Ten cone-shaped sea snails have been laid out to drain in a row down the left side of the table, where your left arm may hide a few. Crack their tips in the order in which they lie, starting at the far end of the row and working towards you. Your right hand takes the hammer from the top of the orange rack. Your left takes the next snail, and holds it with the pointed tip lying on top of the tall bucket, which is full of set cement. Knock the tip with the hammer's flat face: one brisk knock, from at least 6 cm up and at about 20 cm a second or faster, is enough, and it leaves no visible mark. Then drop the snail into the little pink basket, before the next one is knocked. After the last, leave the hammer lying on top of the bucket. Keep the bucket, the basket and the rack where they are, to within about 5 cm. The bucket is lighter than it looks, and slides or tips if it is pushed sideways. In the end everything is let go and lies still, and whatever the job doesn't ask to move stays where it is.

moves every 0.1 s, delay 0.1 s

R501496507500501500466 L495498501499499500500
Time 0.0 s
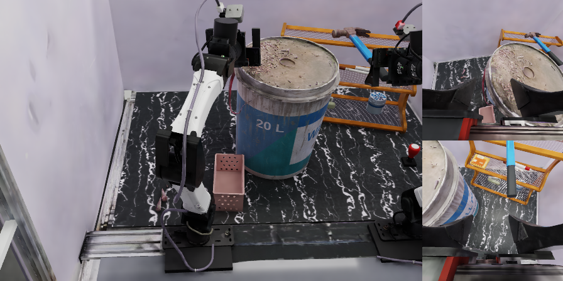C540 R625665515481547586598507518091 L523649524527521594596485475092

R501493515501502500466 L490496501497498500500
R503485536503503500476 L470491503492494500500
R506474555507504500500 L452483506488490499500
R508469575511504500500 L439489506485488500500
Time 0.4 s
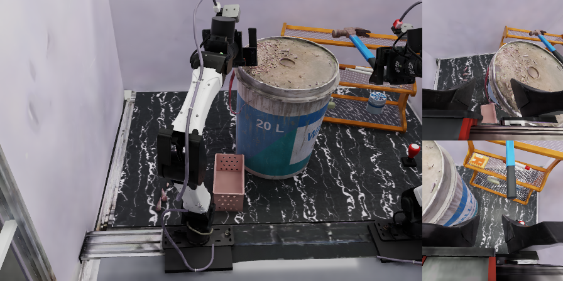C540 R625666519483549585598507516058 L518650525523526594597485481092

R507467586516501499500 L437505504481488502500
R507470590519499499500 L441536501474492505500
R507463590523497499500 L442554503470494507500
R506463589524497498500 L446568503469498509500
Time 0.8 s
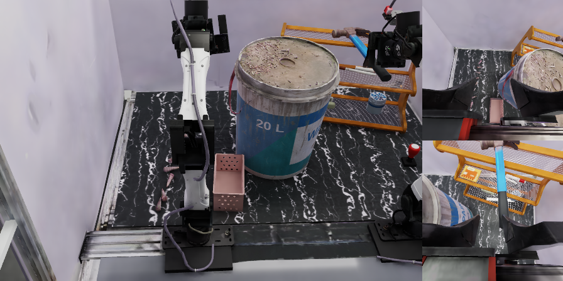C540 R627667544487548587599505512058 L495650530505542591599485501092

R505465589524496498500 L449572502471501509500
R505470577521497497500 L458564501476504509500
R506472566518497498500 L465558501480506508500
R505471547515498498500 L478542500485506506500
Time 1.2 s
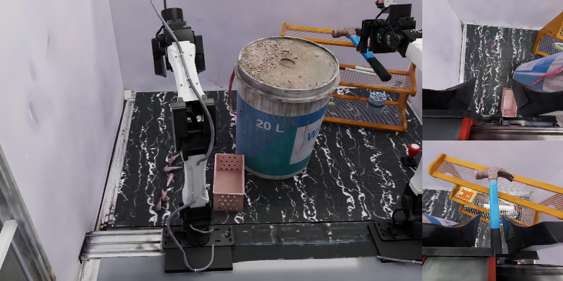C540 R629668569487538591599503513058 L478671531496567574599495509092

R504470534514499499500 L488528500491505503500
R504470519512499499500 L496513499496504501500
R504472511511499499500 L499505498498503500500
R504474508510500499500
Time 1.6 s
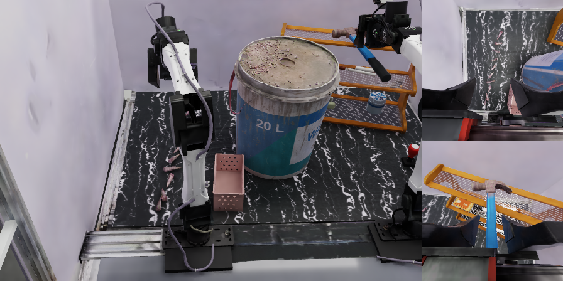C540 R629667578486534593599502515058 L474680532496574567600500506092

R504475507509500499500
R504476506508500499500
R504477506508500499500
R504480505507500499500
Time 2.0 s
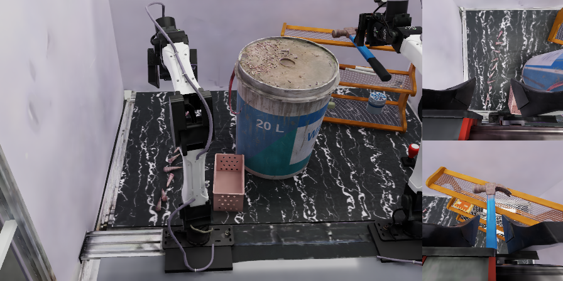C540 R629665579486531594599501515058 L474681531496574567600500506092

R503487504505500499500
R501495502
hold
L500498501
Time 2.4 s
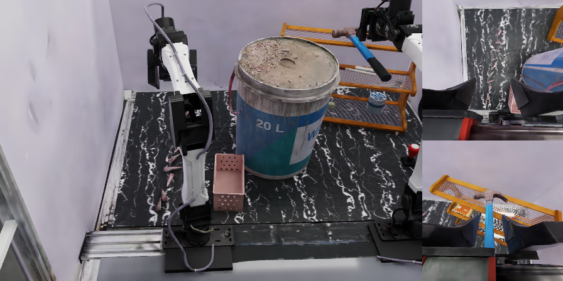C540 R630660580486526596599499515058 L474681531497575566600499505092

L499497501
R500502500 L499497501
L499497501
L499497501
L499497501
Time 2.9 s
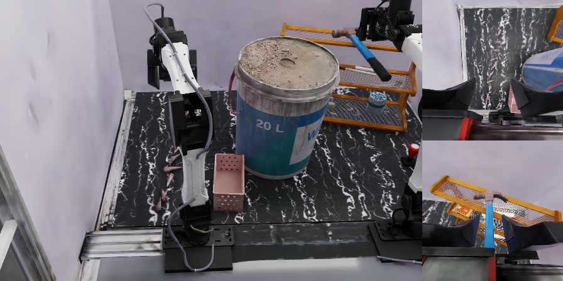C540 R630660581486526596599499515058 L474681531498575566600499505092

L500498501
hold
hold
hold
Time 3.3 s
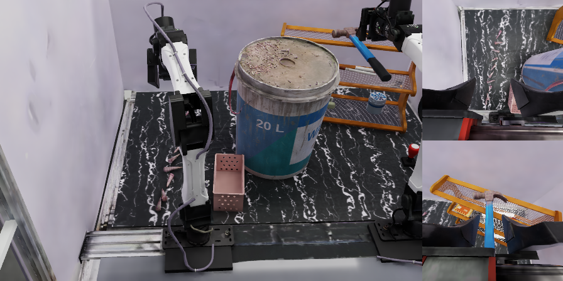C540 R630660581486526595599499515058 L474680531497575567600499505092

R498508500496499501500 L501503505500501501460
R496515500494498501500 L502506511500502501460
R495527500491497502500 L505514523498504503460
R495538498488497502500 L508520535498506505478
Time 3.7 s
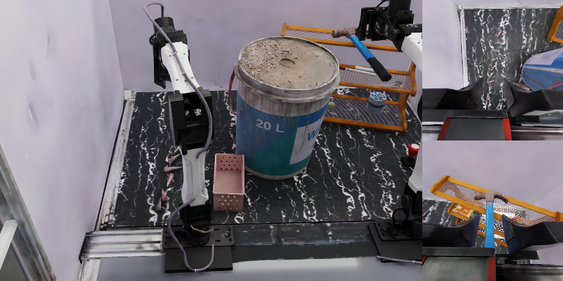C540 R630661581485527595599500516058 L473682532498575566600499504051

R497543497487498501500 L511527546497509509483
R498547496486498501500 L514532552496511512494
R498547495486499501500 L513535553496512515500
R499545495487500501500 L511536552496512517500
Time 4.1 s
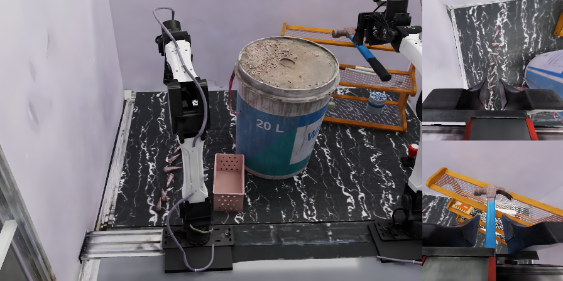C540 R629667582482533593598501519058 L477693544500580560600504494032

R499538495489500500500 L510537549497512518500
R499531494491500501500 L510537548497512519500
R499525494492500501500 L510539547498512520500
R499522494493500501500 L509540547498512520500
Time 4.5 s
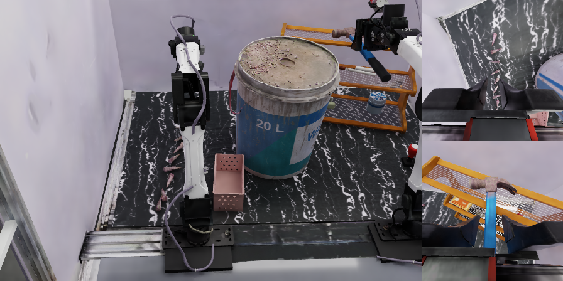C540 R629673582482537591598502519058 L481707559497584554597517480032

R500520495493501501460 L509542545499512520500
R500520495494501501460 L509542545499512520500
R500520495494501501460 L508542544500511520500
R500519495494501501475 L508541544501511520500
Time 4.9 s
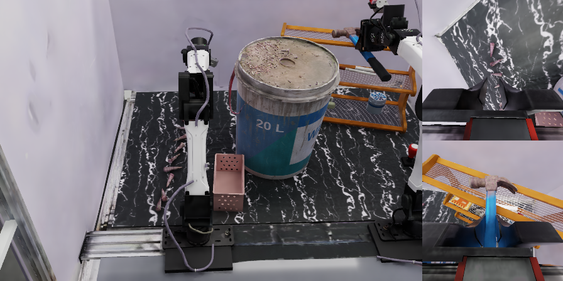C540 R629673582482538591598502519025 L485723571490586550589530466032

R500519495494501501475 L507537539502510519500
R500518495494501501475 L505534535502509517500
R500518495494501501490 L503523527502506514500
R500518495493501501490 L501514523503504511500
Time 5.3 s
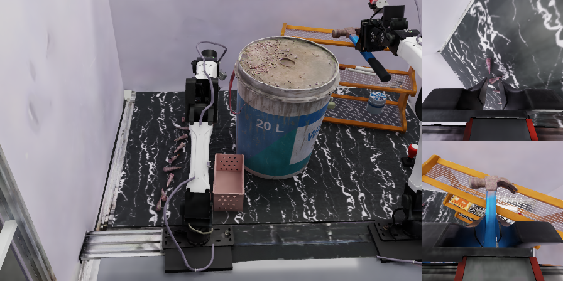C540 R629673582482537591598502519025 L488739582484585550580541456032

R500511495495501501490 L500504514503502508500
R500504495497501501490 L500499509503501506500
R500487493502500501490 L501496506503501505500
R501471491507500502490 L503496505503500504500
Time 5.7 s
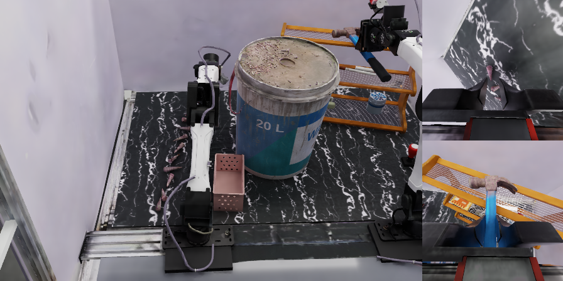C540 R629673582482537591598502519025 L487742586480584551576546454032

R502454486512500502490 L503497504502500503500
R503437481517500503490 L503497503502500503500
R503428478520500502490 L504498502502500503500
R503418478523500502490 L504498502501500503500
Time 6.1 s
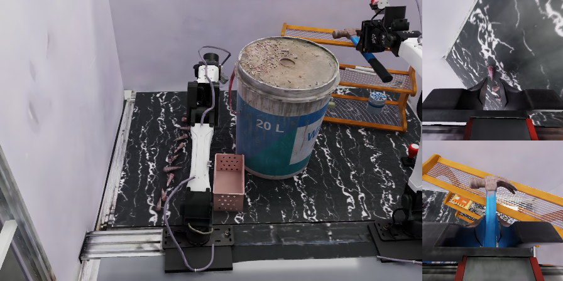C540 R629673579482538591598503519025 L487742586480583552575547454032

R502419484524500502490 L504499501
R501420490524500502490 L503500500
R500421492524500502490
R500421492524500502490
